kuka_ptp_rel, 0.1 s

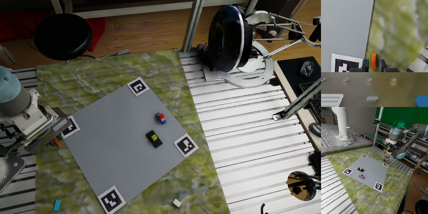R joints -14 -125 141 -107 -90 42, 252 58 34, 0 0 -100, -82 -57 0, 20. Camera 494 -272 812, 16 44 -88, 97 -22 7

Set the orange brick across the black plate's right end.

PTP_REL {A1 0.13, A2 0.65, A3 0.99, A4 -1.69, A5 0.00, A6 0.11}
GRIP(19.7)
